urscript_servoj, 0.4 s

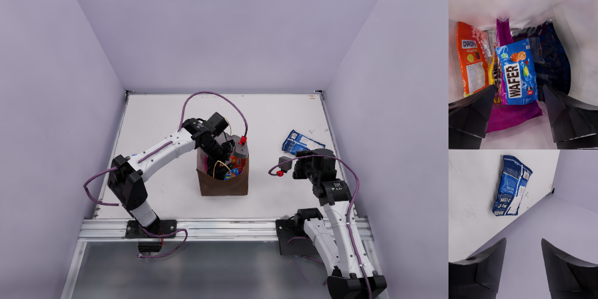R joints 4 34 38 -44 3 -87, 230 -332 200, 76 0 -65, 65 0 76, 55. L joints -45 96 86 -64 33 42, 192 13 182, -22 -55 -80, -98 9 20, 76. Camera -163 14 969, 49 -1 -87, -1 -100 1
servoj([0.0777, 0.5967, 0.6697, -0.7735, 0.0602, -1.5101]) # right
rq_move(96) # right
servoj([-0.7845, 1.6798, 1.5038, -1.1084, 0.5728, 0.7336]) # left
rq_move(36) # left

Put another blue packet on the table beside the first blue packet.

servoj([-0.8088, 1.5926, 1.2888, -0.8662, 0.5236, 0.6483]) # left
rq_move(34) # left
